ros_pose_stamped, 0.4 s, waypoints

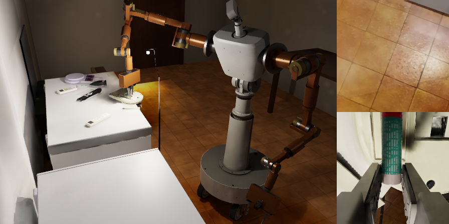R 556 -529 76, 0 -1 -100, -98 -20 0, 13. L 528 457 -315, 49 -1 -87, 0 -100 1, 84. Base. Head -53 46. Camera 1598 947 850, -61 -65 -45, -73 69 0
right_pose: {position: {x: 0.5564, y: -0.5294, z: 0.0764}, orientation: {x: 0.773, y: -0.634, z: 0.005, w: 0.003}}
right_gripper: {position: 0.0126}
left_pose: {position: {x: 0.5275, y: 0.4575, z: -0.3152}, orientation: {x: 0.968, y: 0.000, z: 0.252, w: 0.004}}
left_gripper: {position: 0.0840}
base: {forward: 0.0000, left: 0.0000, turn_left: 0.000}
head: {pan: -0.927, tilt: 0.798}

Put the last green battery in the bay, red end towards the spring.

right_pose: {position: {x: 0.5582, y: -0.5296, z: 0.0711}, orientation: {x: 0.772, y: -0.636, z: 0.005, w: 0.002}}
right_gripper: {position: 0.0000}
left_pose: {position: {x: 0.5273, y: 0.4575, z: -0.3153}, orientation: {x: 0.967, y: 0.000, z: 0.253, w: 0.004}}
head: {pan: -0.926, tilt: 0.798}
